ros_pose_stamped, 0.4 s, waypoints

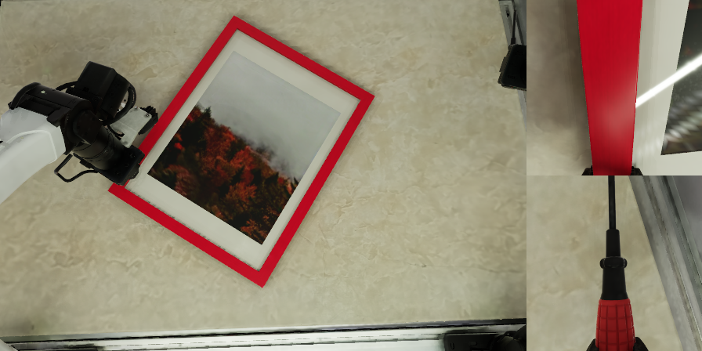R 493 -463 92, 45 -14 -88, -27 -96 1, 21. L 346 254 46, -3 -5 -100, -55 -83 6, 21. Camera 141 9 758, 25 -1 -97, -4 -100 0
right_pose: {position: {x: 0.4928, y: -0.4630, z: 0.0917}, orientation: {x: 0.962, y: -0.130, z: 0.237, w: 0.039}}
right_gripper: {position: 0.0207}
left_pose: {position: {x: 0.3457, y: 0.2535, z: 0.0461}, orientation: {x: 0.957, y: -0.287, z: -0.006, w: 0.030}}
left_gripper: {position: 0.0214}

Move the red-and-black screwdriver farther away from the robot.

right_pose: {position: {x: 0.5591, y: -0.4655, z: 0.0733}, orientation: {x: 0.970, y: -0.068, z: 0.233, w: 0.018}}
right_gripper: {position: 0.0091}
left_pose: {position: {x: 0.4101, y: 0.2256, z: 0.0587}, orientation: {x: 0.833, y: -0.553, z: 0.002, w: -0.004}}
left_gripper: {position: 0.0076}
